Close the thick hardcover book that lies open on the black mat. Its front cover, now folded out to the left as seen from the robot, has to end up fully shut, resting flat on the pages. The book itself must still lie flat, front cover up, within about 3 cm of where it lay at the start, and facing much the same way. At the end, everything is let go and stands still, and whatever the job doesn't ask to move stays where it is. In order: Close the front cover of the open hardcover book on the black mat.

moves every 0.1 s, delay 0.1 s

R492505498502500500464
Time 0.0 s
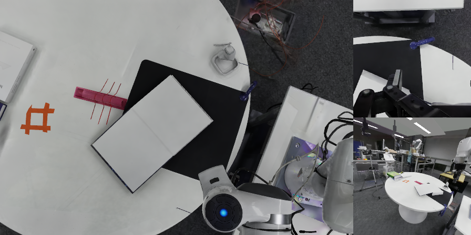C583 R534760223515599498459504409086e642670219

R484509497504501501464
R470517494508502501467
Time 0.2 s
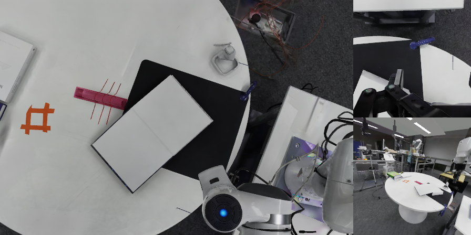C583 R533761223515599498459504409078e641670219

R459523493512502501477
R445530492516503501487
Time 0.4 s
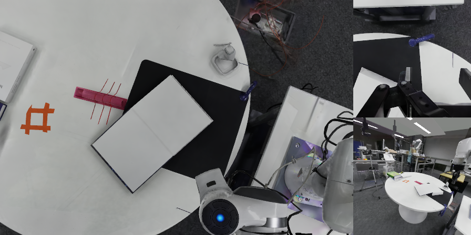C583 R530763222514599501458507409058e638669219

R434535491518504502500
R425540489518505502500
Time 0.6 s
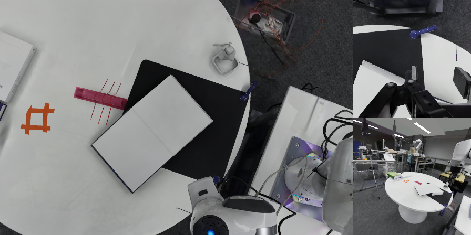C583 R524767220512599510458514411049e631668219

R420543487518505502500
R417546485518505501500
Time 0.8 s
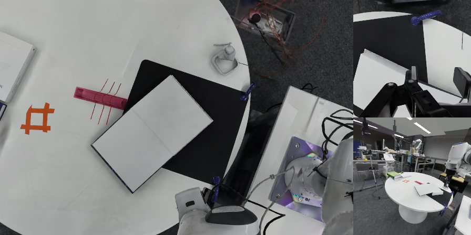C583 R515773219511597521456523413049e620666220

R415548483517505502500
R413551482517506502500
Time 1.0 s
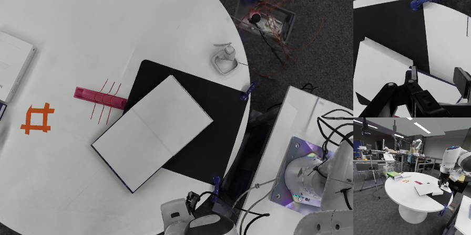C583 R505779218510594532455532417049e606667223

R414552482517507502500
R418554483517508501500
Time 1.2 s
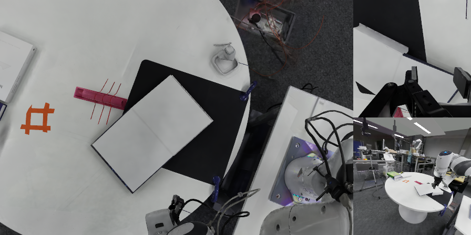C583 R494786216507591540453539421049e589670227

R420554483518508501500
R425552486518508501500
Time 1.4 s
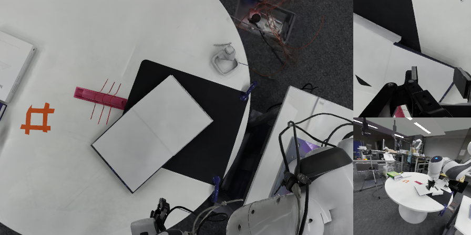C583 R484793213507588547451544425049e574677229

R430550488519507501500
R440543490517506501500
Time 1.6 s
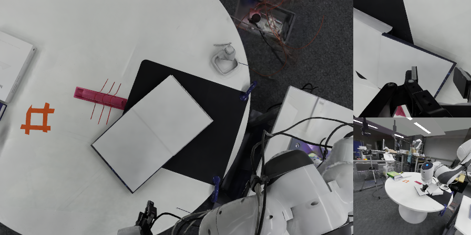C583 R474801211507583555449550430049e561687228

R448536492515506502500
R459526495512505502500
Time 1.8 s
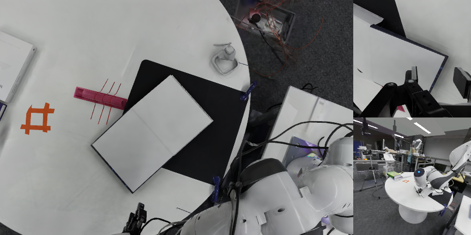C583 R467808209508579561448555435049e552697223

R467518498509505502500
R477508500506504501500
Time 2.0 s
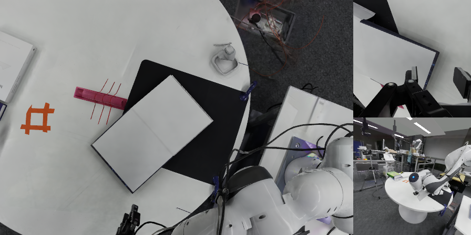C583 R462813208508576565446558439049e547705220

R484501502505503501500
R490497503504502501500
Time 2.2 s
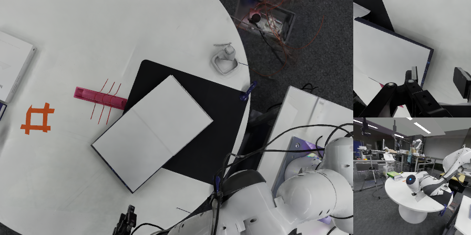C583 R459815207509575566445559441049e545709218

R493496503503501500500
R495496503503501500500
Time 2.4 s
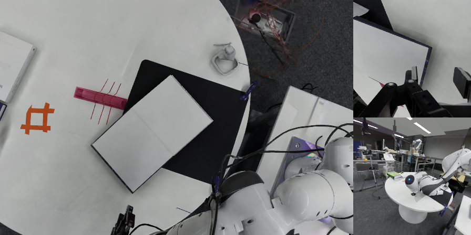C583 R458815207509574566445559441049e544711217

R496496504503501500500
R497498503
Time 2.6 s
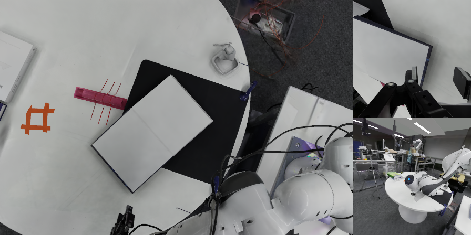C583 R457814207509574567444559442049e544711217

R498500502
hold
